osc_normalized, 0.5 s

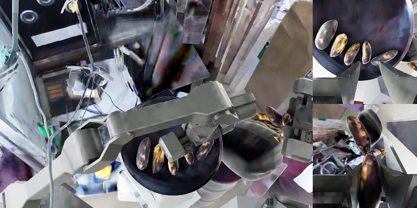R 228 -335 146, 28 14 -95, -94 22 -24, 26. L 184 -109 85, 3 7 -100, 53 -85 -4, 37. Camera -81 -28 810, 46 3 -89, 6 -100 0

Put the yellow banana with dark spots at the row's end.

[0.000, 0.000, 0.000, 0.000, 0.000, 0.000, 0.45, -0.005, 0.022, -0.171, 0.000, 0.000, 0.000, 0.15]
